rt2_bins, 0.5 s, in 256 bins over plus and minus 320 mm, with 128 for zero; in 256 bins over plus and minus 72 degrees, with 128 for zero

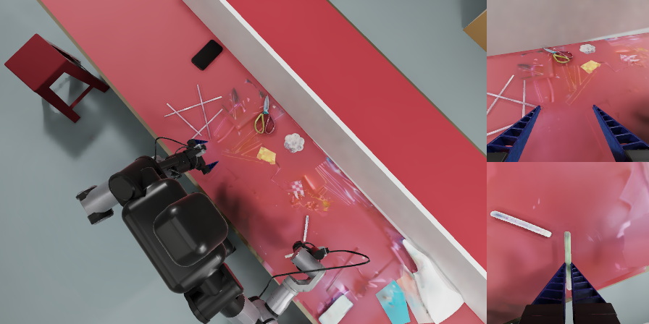R 282 -384 57, 9 -4 -99, -38 -92 0, 10. L 243 227 132, 81 -11 -58, -14 -99 -2, 103. Camera 211 -63 1498, 9 12 -99, 80 -60 0

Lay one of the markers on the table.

0 130 181 131 128 128 144 255 128 128 128 128 128 128 0
